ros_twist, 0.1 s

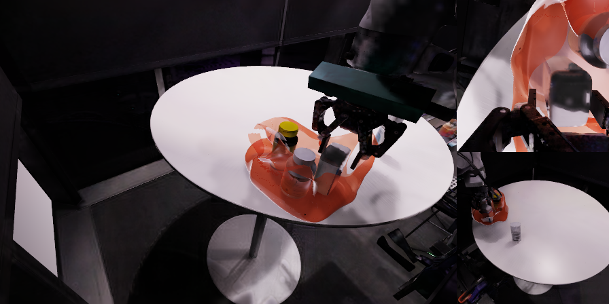R 437 159 88, 0 0 -100, 97 23 0, 59. Camera 282 521 350, 64 -44 -63, -54 -84 4

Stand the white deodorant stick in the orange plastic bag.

twist: {linear: {x: -0.002, y: -0.002, z: 0.079}, angular: {x: 0.00, y: 0.00, z: 0.00}}
gripper: {position: 0.059}
